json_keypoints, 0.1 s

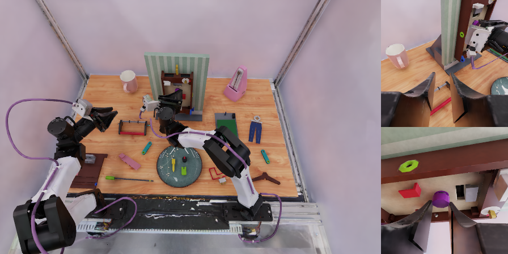R 457 -2 220, 100 -1 2, -2 -18 98, 25. L 331 252 256, 80 -60 4, -60 -80 0, 24. Camera -120 -49 917, 50 -1 -86, 1 -100 2
{"right": {"points": [336.8, -0.6, 218.3, 457.1, 2.1, 198.0, 456.4, -6.0, 242.3]}, "left": {"points": [235.2, 324.3, 251.3, 318.1, 234.9, 256.2, 344.4, 270.0, 256.2]}}

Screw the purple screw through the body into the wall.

{"right": {"points": [337.9, -1.8, 221.7, 458.0, 4.3, 214.4, 457.9, -8.4, 229.9]}, "left": {"points": [235.3, 324.3, 251.5, 318.0, 234.7, 256.4, 344.4, 269.9, 256.5]}}
